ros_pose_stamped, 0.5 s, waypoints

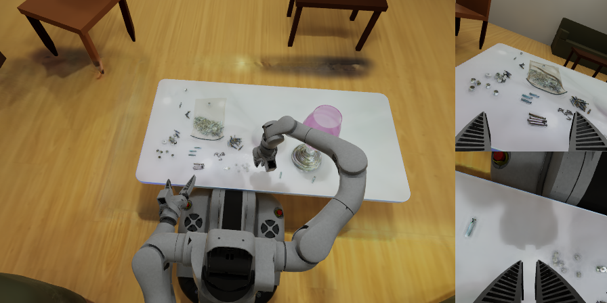R 481 -120 80, 8 5 -100, -29 96 3, 18. L 350 244 133, 92 -4 -39, 10 -94 33, 119. Camera -126 8 1333, 47 3 -88, 7 -100 1
right_pose: {position: {x: 0.4805, y: -0.1204, z: 0.0799}, orientation: {x: -0.145, y: 0.988, z: 0.020, w: 0.042}}
right_gripper: {position: 0.0180}
left_pose: {position: {x: 0.3503, y: 0.2442, z: 0.1327}, orientation: {x: 0.822, y: 0.135, z: 0.542, w: 0.112}}
left_gripper: {position: 0.1188}

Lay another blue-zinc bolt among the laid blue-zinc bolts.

right_pose: {position: {x: 0.4776, y: -0.2424, z: 0.0602}, orientation: {x: 0.094, y: 0.988, z: -0.008, w: 0.119}}
right_gripper: {position: 0.0197}
left_gripper: {position: 0.1186}
